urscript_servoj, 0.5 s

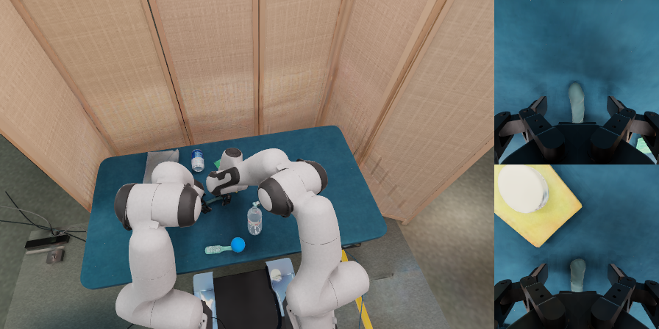R joints 12 38 17 -112 11 151 43, 529 78 21, -9 26 -96, -95 -30 1, 85. L joints -18 25 8 -133 -70 154 -98, 505 150 20, 13 -38 -92, 95 31 0, 85. Camera -155 -14 1262, 57 -4 -82, -10 -99 -2
servoj([0.2136, 0.6658, 0.2883, -1.9606, 0.1960, 2.6314, 0.7557]) # right
rq_move(1) # right
servoj([-0.3072, 0.4403, 0.1388, -2.3263, -1.2222, 2.6926, -1.7143]) # left
rq_move(0) # left

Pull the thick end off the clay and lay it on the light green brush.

servoj([0.2136, 0.6580, 0.2877, -1.9670, 0.1989, 2.6313, 0.7457]) # right
servoj([-0.3106, 0.4351, 0.1438, -2.3295, -1.2197, 2.6908, -1.7223]) # left
